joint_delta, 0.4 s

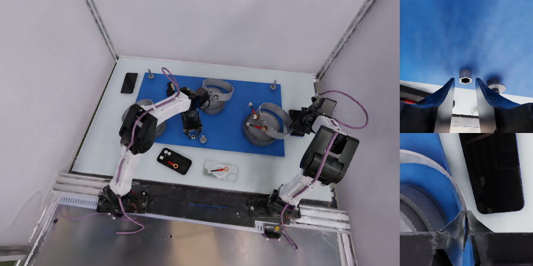R joints -28 99 57 -17 -18 5, 362 -428 57, 58 4 -81, -35 -89 -30, 5. L joints -38 132 106 -65 0 -48, 316 32 34, 1 0 -100, 19 -98 1, 28. Camera -149 -25 937, 47 3 -88, 3 -100 -1

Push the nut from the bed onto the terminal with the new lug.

R500500500500500500495 L500508505497500503501
